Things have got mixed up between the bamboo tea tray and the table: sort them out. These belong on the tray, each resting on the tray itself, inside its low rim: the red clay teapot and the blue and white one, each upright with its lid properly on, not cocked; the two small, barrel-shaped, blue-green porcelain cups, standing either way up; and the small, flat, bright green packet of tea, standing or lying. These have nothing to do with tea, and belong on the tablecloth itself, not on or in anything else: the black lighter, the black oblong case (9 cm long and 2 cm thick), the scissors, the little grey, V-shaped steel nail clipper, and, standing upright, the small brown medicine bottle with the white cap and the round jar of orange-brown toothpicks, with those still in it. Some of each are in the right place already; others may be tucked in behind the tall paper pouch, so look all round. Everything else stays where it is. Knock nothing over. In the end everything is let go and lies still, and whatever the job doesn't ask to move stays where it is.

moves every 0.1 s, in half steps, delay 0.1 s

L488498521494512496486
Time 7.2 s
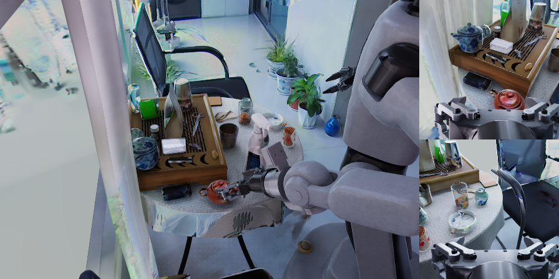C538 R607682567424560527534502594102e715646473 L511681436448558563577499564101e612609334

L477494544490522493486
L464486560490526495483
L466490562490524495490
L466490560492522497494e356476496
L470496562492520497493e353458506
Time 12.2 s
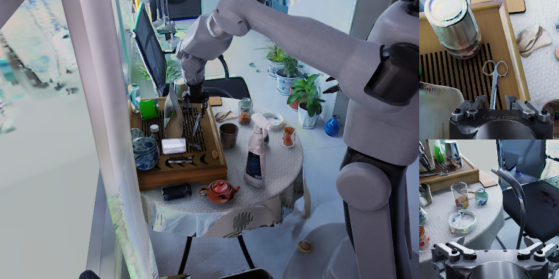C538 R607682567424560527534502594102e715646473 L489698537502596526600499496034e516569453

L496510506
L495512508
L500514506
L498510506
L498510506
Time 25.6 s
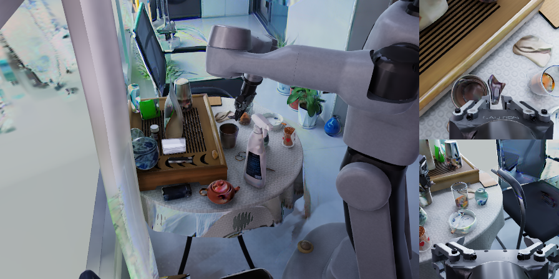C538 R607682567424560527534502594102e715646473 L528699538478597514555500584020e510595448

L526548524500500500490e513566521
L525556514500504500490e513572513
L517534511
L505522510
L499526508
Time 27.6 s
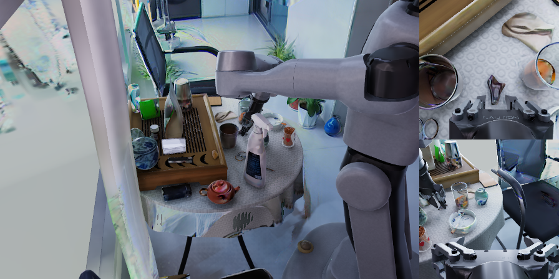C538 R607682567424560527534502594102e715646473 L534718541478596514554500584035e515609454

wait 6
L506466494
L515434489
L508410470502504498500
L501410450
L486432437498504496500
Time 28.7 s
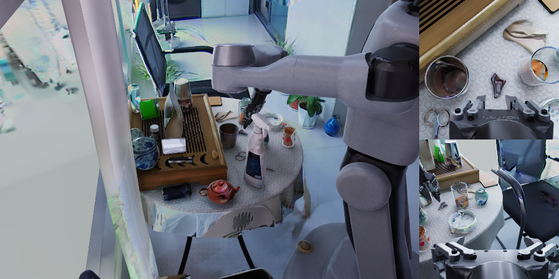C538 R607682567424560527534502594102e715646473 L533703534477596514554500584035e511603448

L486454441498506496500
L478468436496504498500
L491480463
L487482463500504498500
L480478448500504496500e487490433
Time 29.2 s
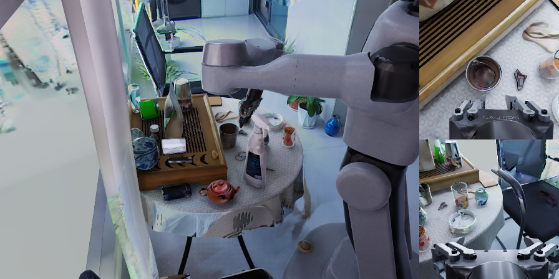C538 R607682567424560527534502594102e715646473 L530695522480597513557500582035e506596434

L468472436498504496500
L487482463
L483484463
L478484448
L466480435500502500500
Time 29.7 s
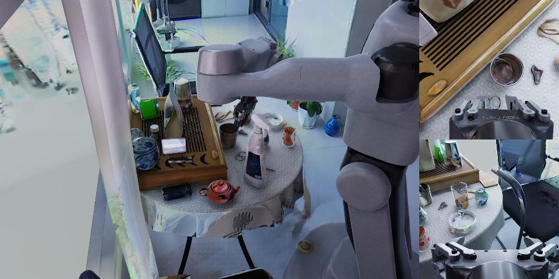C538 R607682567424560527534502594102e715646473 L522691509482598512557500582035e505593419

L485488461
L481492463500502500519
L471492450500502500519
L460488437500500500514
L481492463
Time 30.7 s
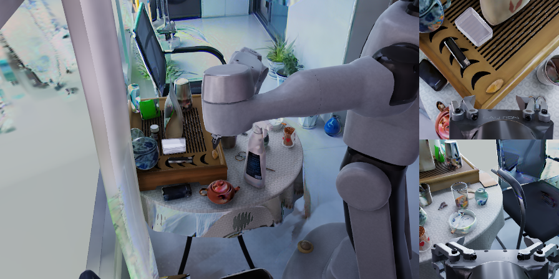C538 R607682567424560527534502594102e715646473 L507688485479597514556500583072e509591388

L488512445504494506519
L489518427506492506514
L507518430504494504513
L523520429504496502510
L528518438504498502507
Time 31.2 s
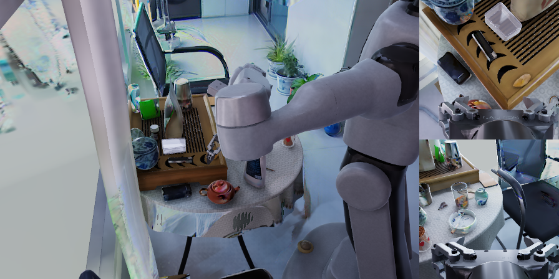C538 R607682567424560527534502594102e715646473 L505691470472594517551500586098e516592373

L523512456
L522508469502498502500
L520508469
L526512468502498500500
L520506477
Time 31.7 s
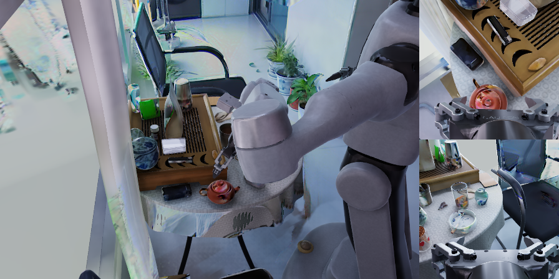C538 R607682567424560527534502594102e715646473 L509694459469593517549500587100e523593363

L517506481500498500500
L513504485
L513506485500500502500
L511504487
L513504489
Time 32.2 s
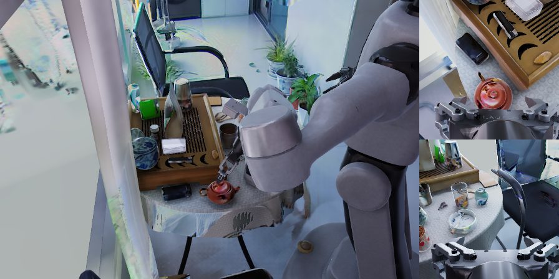C538 R607682567424560527534502594102e715646473 L511695456467593517548501588100e526593359

L511504489502500500500
L511504489
L511504493
L506502500
L506502500
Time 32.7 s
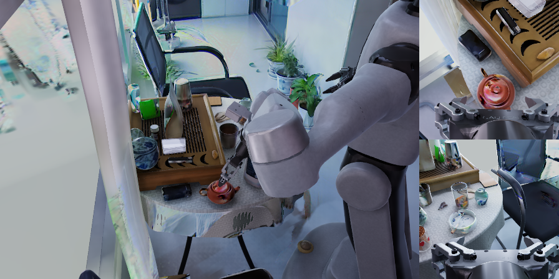C538 R607682567424560527534502594102e715646473 L512695454466592518548500588100e528593357

L506500500
L506500500
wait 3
L498522504
L493546508
L488558505
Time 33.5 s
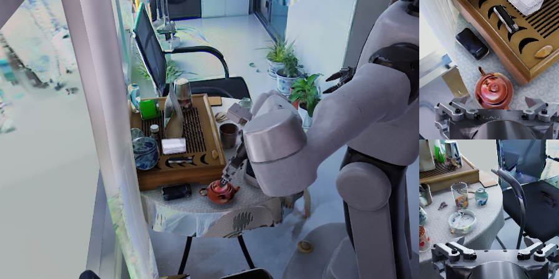C538 R607682567424560527534502594102e715646473 L512701456467593519548500588100e526594359

L486558505
L488534501
L488530499e480492525
L488532503e478490531
L486534501
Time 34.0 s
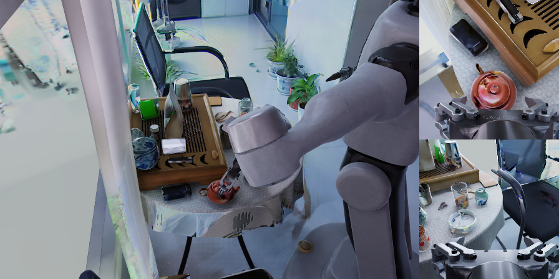C538 R607682567424560527534502594102e715646473 L510710457467593518548500588100e521595365

L490518501
L492516501
L492518503
L492518501
L492514501e487492519
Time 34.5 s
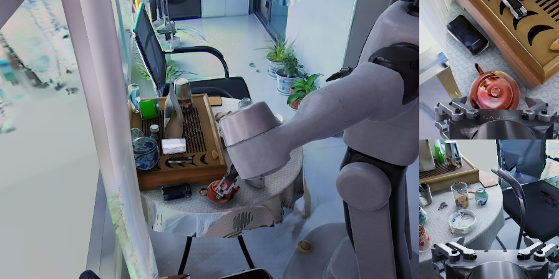C538 R607682567424560527534502594102e715646473 L509715457467593518548500588100e518595369

L494514500e486490521
L492512501
L494512500
L494510502
L496508500500498500468
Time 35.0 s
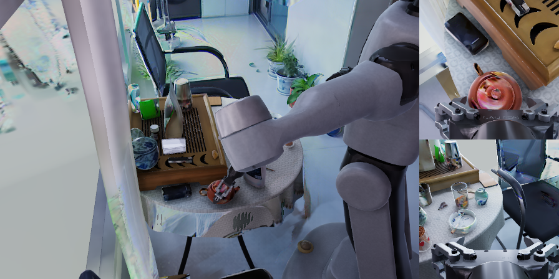C538 R607682567424560527534502594102e715646473 L508717457467593518548500588100e517594372

L496504500500500500468
L498502500500500500476
L498502500500500500479
L498500500500500500479
L498500500500500500479
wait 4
L494468500500490500490
L492436501500482500490
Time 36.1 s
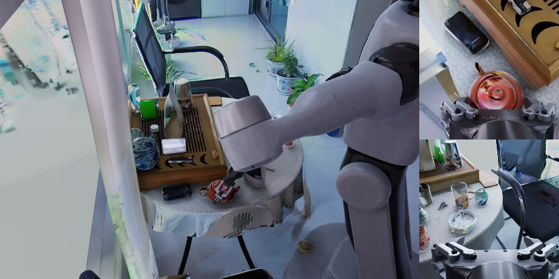C538 R607682567424560527534502594102e715646473 L508716456468593516545500589089e516594372

L473410516502474502490
L461406519502466502490
L454416549502464504490
L460432577502464504490
L468458586502470504490
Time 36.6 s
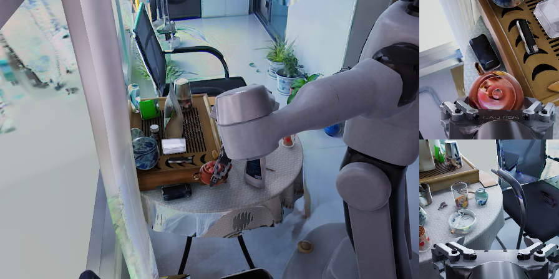C538 R607682567424560527534502594102e715646473 L501697464464593505516501599089e514590378

L472478580502474502490
L481490573500476500490
L485492547500486502490
L485494549502484502490
L486498559500478502490
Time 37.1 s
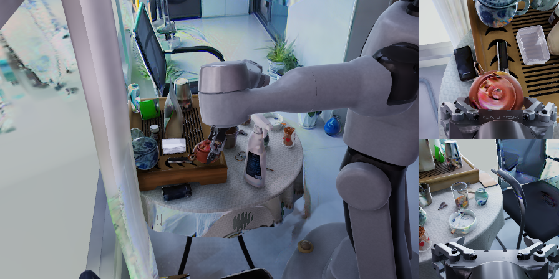C538 R607682567424560527534502594102e715646473 L497695479463593498497501600089e506591399

L480492579500476502490
L485494545500484500490
L483498545502482502490e497524546
L486502553500478500490e500530560
L487500565502480500490
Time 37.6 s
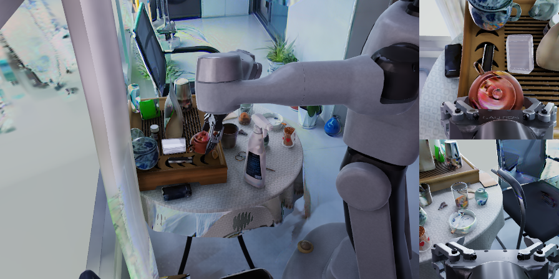C538 R607682567424560527534502594102e715646473 L494695496464593492479500598089e505595416

L485496543502484502490
L490510525500488500490
L495518520500488500490
L495520516500490500490
L497516514500494500490e503524516
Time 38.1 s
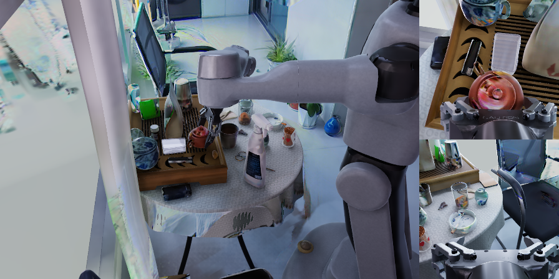C538 R607682567424560527534502594102e715646473 L492699502464593488469500595089e505599426

L495512512500494500490e503522512
L497508510
L497504510500494500490
L497506510
L499506510500496500490
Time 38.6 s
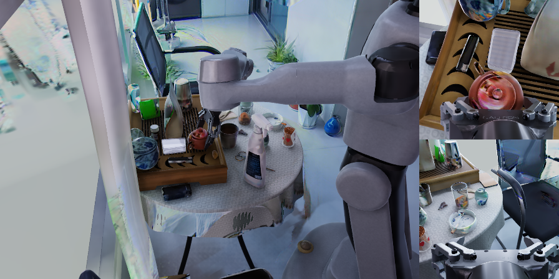C538 R607682567424560527534502594102e715646473 L492701503465593486466501594089e506602429

L499506508
L500502506502498500514
L500500504502498500512
L502500502500498500510
hold
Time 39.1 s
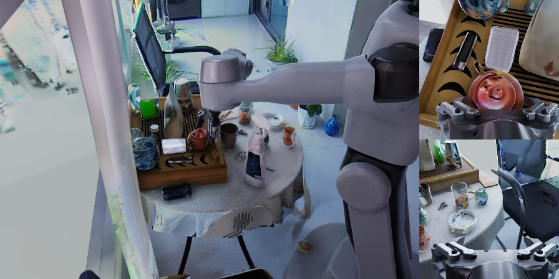C538 R607682567424560527534502594102e715646473 L491702504465593486464500593100e506603430

hold
hold
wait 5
L502470500502506496500
L506440498505512492500
L483438481509516491500
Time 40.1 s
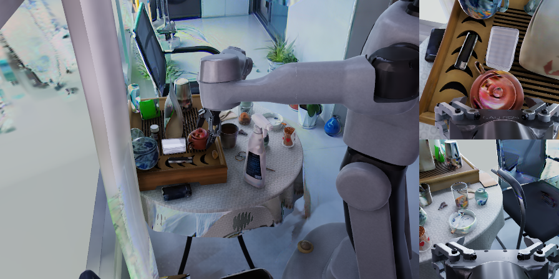C538 R607682567424560527534502594102e715646473 L492696504467594488467500594100e506601425

L469460462509520489500
L459472451507516488500
L467478454507516486460
L471486454507516486460e508506418
L473492454507512488463e509510428
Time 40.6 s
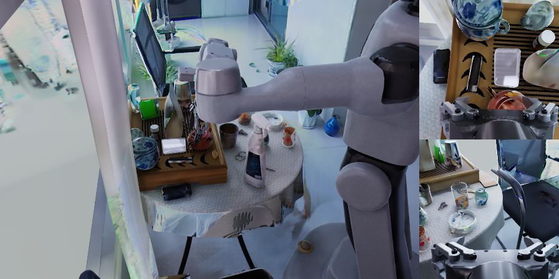C538 R607682567424560527534502594102e715646473 L483689492478598499483497599066e505597406

L482494465505510490482
L491496481502506494493
L491496485502508496480
L489496485502510494481
L487496481503506492486
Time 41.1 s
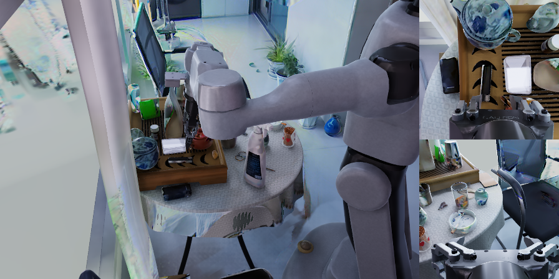C538 R607682567424560527534502594102e715646473 L480689486484599502490496599040e507598397

L489496487502506494500
L491498485500504494500
L493498489502504496500
L493500489502504496500
L493498489500504496500
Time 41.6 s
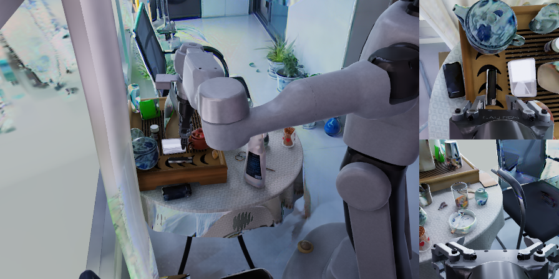C538 R607682567424560527534502594102e715646473 L478688484488599505495495600036e508601393

L495498492500504496500
L496500494
L498500496
L500500498
hold
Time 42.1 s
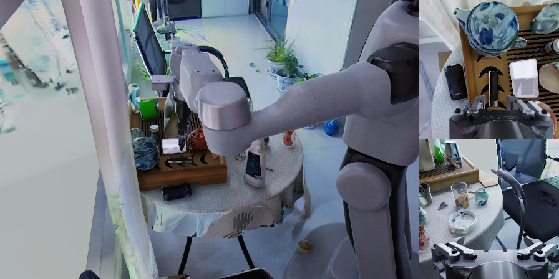C538 R607682567424560527534502594102e715646473 L478687483490599505496494600036e508602392

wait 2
L500520498
L498540496
L498532496
L498526500e498488506
L496526504e495484508
L496530500
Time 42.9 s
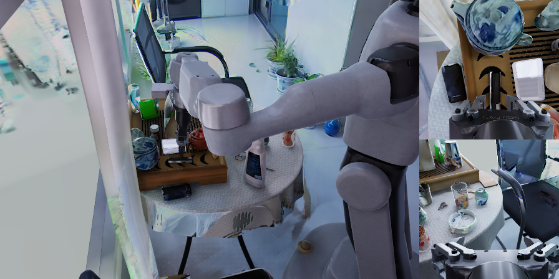C538 R607682567424560527534502594102e715646473 L477695482491599505497494600036e508603393

L498516500
L498514502
L498516502
L500518500
L498514500
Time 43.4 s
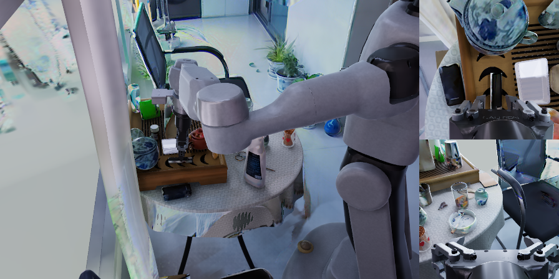C538 R607682567424560527534502594102e715646473 L477699482491599505496494600036e508603394

L498514502
L498514502e498492506
L500514502e498492506
L498506500500502500469
L498502502500502500469
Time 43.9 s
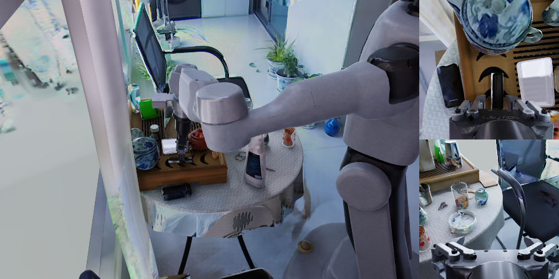C538 R607682567424560527534502594102e715646473 L477702482491599505497495600027e508603395

L498500502500500500479
L498500502500500500485
L500500500500500500485
L500500500500500502485
hold
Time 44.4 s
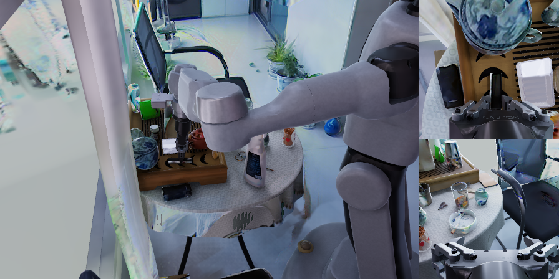C538 R607682567424560527534502594102e715646473 L477702483491599505497495600021e508602394

hold
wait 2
L509470489
L518440475500496500490
L527450460502494500490
L540480451502494500490
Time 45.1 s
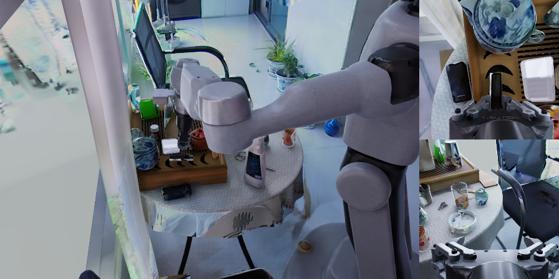C538 R607682567424560527534502594102e715646473 L479694478490599505494494600021e509600389

L546498439500492500490
L535502460
L537510464500496498490
L545518459500492500490
L552522447498490500490
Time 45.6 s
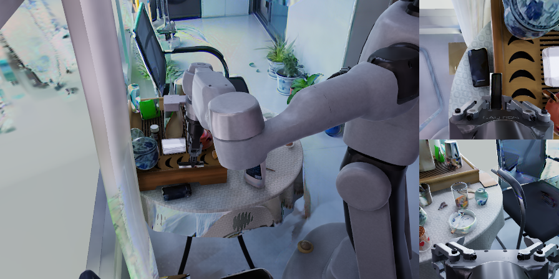C538 R607682567424560527534502594102e715646473 L488696466489599505487494599021e514599377

L538514471e512484477
L533526480500506500490e507486486
L539540481500512500490
L550550473498514498490
L535534482500510498490
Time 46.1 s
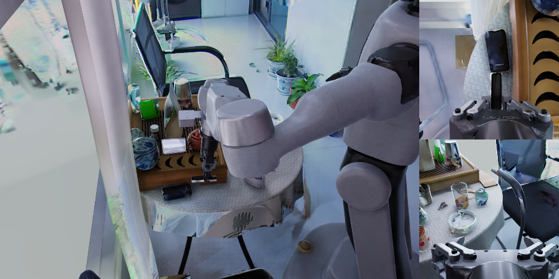C538 R607682567424560527534502594102e715646473 L499704459490599505492494599021e517598372

L519534489
L508536495500504500490e493496510
L506536494e491492515
L500526496
L498522496500502502490
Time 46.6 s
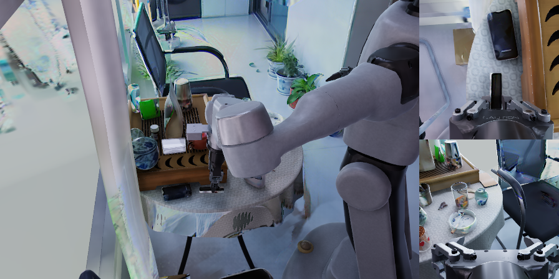C538 R607682567424560527534502594102e715646473 L502712458491599505495494600021e517598372

L500520498
L502516498
L500514498
L500514498e493492510
L500514498498502500490e493490512
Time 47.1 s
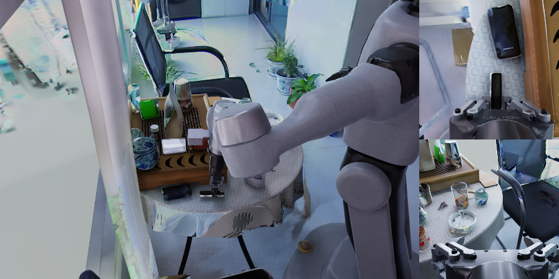C538 R607682567424560527534502594102e715646473 L503716457490599506496494600021e516599373

L498510498
L498506500500500500519
L498502500500500500519
L498502498500500500516
L498502498500500500505
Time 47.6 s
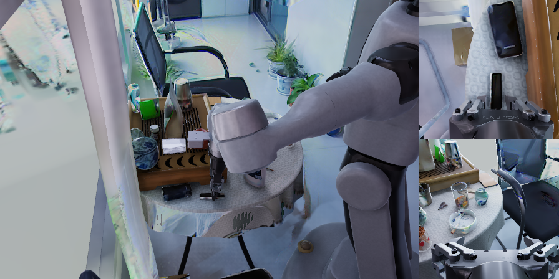C538 R607682567424560527534502594102e715646473 L503717457491599506497494600038e515597374

hold
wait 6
L504464500500504500500
L506428498500506500500
L511408521502520500500
L520414533500532500500
